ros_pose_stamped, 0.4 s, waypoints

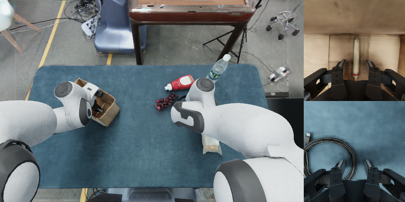R 559 -201 18, 0 0 -100, -100 -5 0, 40. L 539 298 33, 12 -7 -99, -43 -90 1, 40. Camera 252 -17 883, 39 2 -92, 6 -100 0
right_pose: {position: {x: 0.5587, y: -0.2012, z: 0.0184}, orientation: {x: -0.724, y: 0.690, z: -0.003, w: 0.000}}
right_gripper: {position: 0.0401}
left_pose: {position: {x: 0.5391, y: 0.2981, z: 0.0328}, orientation: {x: 0.973, y: -0.220, z: 0.068, w: 0.019}}
left_gripper: {position: 0.0398}

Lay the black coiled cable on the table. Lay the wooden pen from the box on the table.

right_pose: {position: {x: 0.5602, y: -0.2009, z: 0.0168}, orientation: {x: -0.724, y: 0.690, z: -0.001, w: -0.001}}
right_gripper: {position: 0.0001}
left_pose: {position: {x: 0.5431, y: 0.2953, z: 0.0285}, orientation: {x: 0.973, y: -0.221, z: 0.067, w: 0.015}}
left_gripper: {position: 0.0000}
